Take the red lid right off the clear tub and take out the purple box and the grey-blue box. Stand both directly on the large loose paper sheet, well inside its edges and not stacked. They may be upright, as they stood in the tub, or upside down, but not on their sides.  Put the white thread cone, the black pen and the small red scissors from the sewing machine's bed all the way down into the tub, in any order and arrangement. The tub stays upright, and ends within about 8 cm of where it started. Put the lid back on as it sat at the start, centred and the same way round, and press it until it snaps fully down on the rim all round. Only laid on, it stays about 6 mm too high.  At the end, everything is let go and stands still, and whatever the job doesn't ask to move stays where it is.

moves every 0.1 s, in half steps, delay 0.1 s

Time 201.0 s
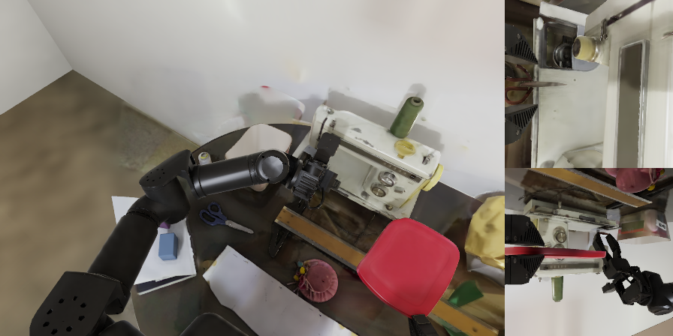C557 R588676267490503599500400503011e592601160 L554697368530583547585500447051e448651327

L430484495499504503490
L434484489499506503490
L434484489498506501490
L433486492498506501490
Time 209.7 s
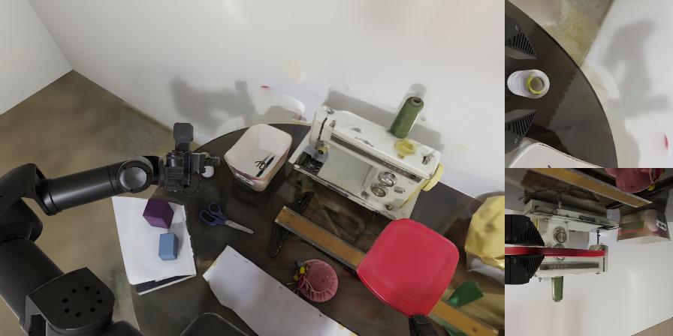C557 R588676267490503599500400503011e592601160 L457701389505578562600499492065e375639307

L503540523
L501522515500500500463
L500508504500500500463
L501500502500500500471
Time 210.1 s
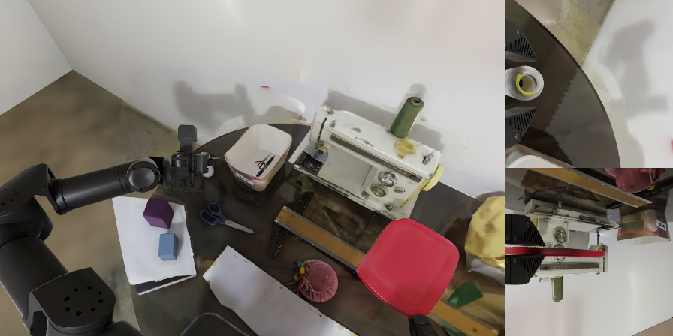C557 R588676267490503599500400503011e592601160 L457708392505579562600499492049e378642309

L503500501500500500488
L503500501500500500488
L502500499500502500488
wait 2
L500476500
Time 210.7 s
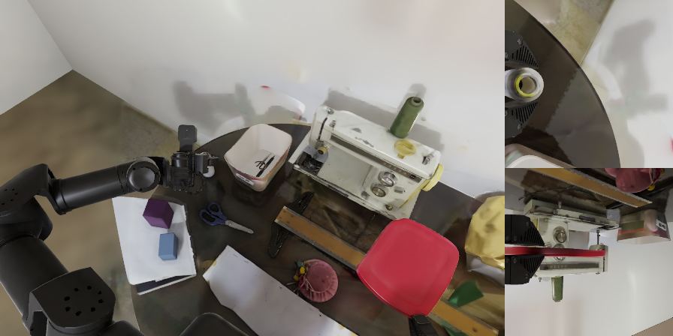C557 R588676267490503599500400503011e592601160 L457708392505578562600499492041e378641309

L500452500
L501422506
L503408505
L504398507
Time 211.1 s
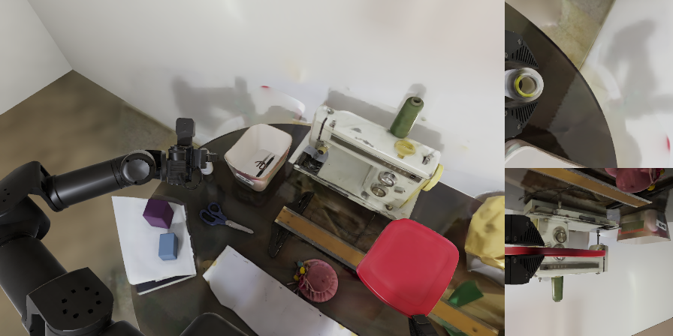C557 R588676267490503599500400503011e592601160 L457699392505580560600500492041e377639309

L502392508
L500390509
L502390508
L504432507
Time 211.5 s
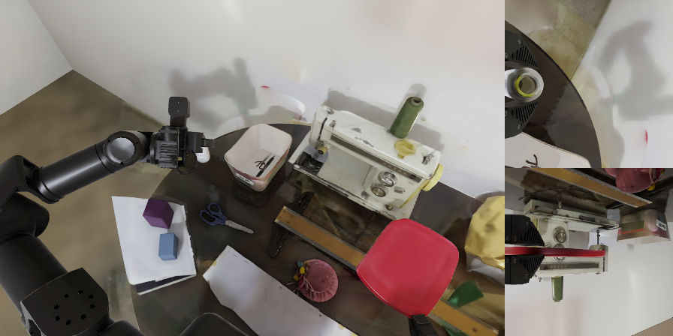C557 R588676267490503599500400503011e592601160 L457679391505580560600500492041e378636309

L502472508e505506504
L499496503
hold
L498496501
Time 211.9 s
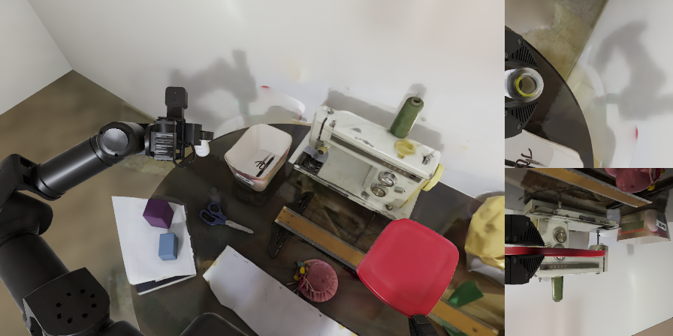C557 R588676267490503599500400503011e592601160 L457674392506579561600500491041e379637310

L498496501
hold
hold
hold
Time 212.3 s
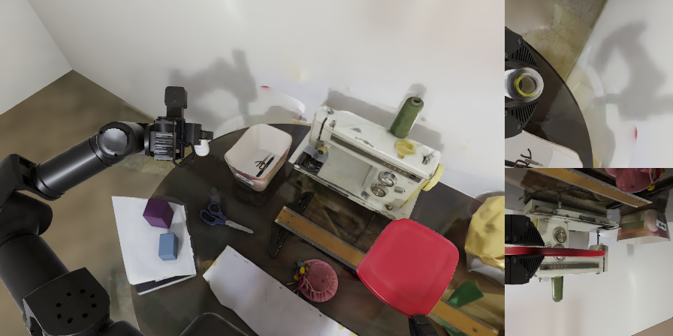C557 R588676267490503599500400503011e592601160 L457673392506579561600500492041e378636310

hold
R477502516 L530492501503510494490
R456506532500496500490 L558484499507520487490
R441504539504494503490 L569482498509524486490
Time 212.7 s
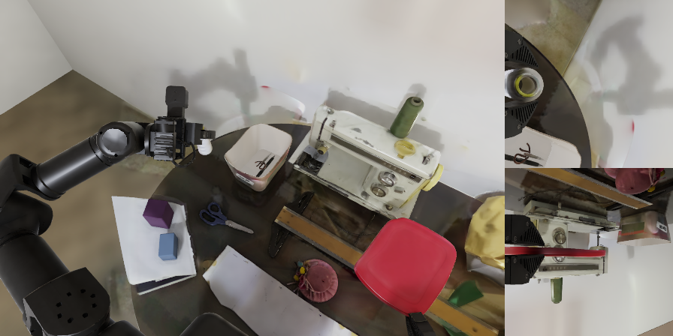C557 R585677269490504599499400504011e593602161 L461672393511577563599496487041e379637311

R444506540504496503490 L567480499507526487490
R442506541502496504490 L566486497504522491490
R442506541504494503490 L564488501503518494490
R442504541504494503490 L569498498500514500490
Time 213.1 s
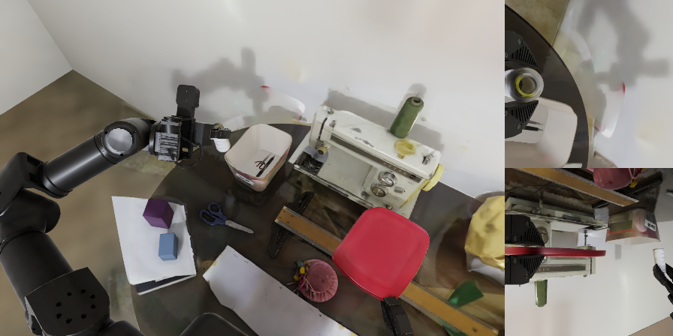C557 R574678277487502599500400503011e596611162 L475669392528573563595490470041e382639313

R444506540 L566504502499510507490
R441504539503496501490 L567514499495508512490
R441504539504494503490 L564518501494504514490
R443506538504494503490 L554526499495504512490
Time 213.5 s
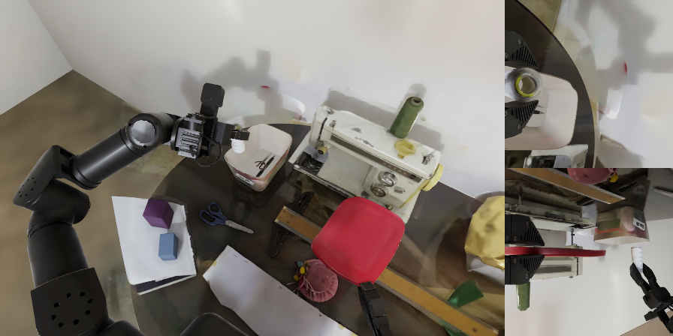C557 R563680286484501599500400501011e599622164 L489671392527575560593495464041e394643321

R444506540 L544534498496504509490
R444504540504496503490 L523550502497502506490
R441502539505496504490 L515560499
R446506539504496503490 L504570500
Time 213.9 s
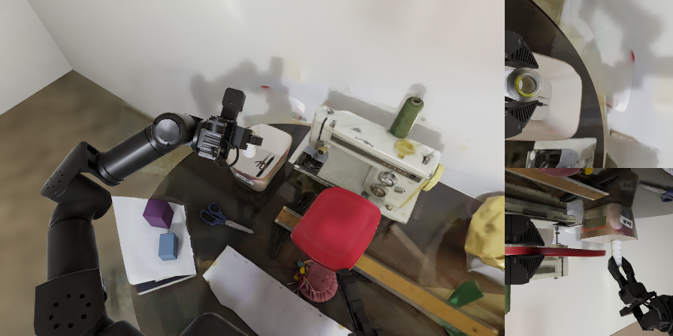C557 R552682294481499598501400500011e601637168 L496678392525578558592499462041e403646325

R446508539 L503574496
R449508540501496502490 L501576493
R446506539502494504490 L499576494
R470502525e484552508 L499548494
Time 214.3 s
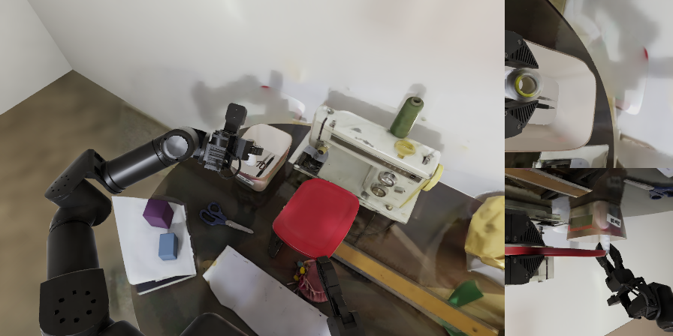C557 R541684302478498597502400499011e599651172 L497692393525578558592499462041e402650323

R473502521e481548507 L498540496
R472508524502500499490 L500538500
R465504525 L498546496e503524494
R483504515 L498528496e504518495
